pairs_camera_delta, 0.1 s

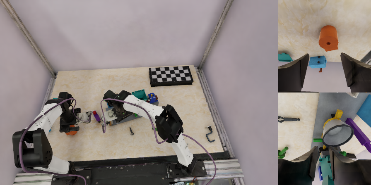R -75 122 972, -8 41 91, -52 -80 31, 30. L -415 189 951, -1 53 85, 11 84 -53, 80. Camera 983, 0 -56 -83

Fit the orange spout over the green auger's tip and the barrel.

R: position x=+0 y=+0 z=+0 grip=+1 | L: position x=+1 y=+9 z=-1 rotation rx=-2.5 ry=+0.9 rz=+1.1 grip=+1
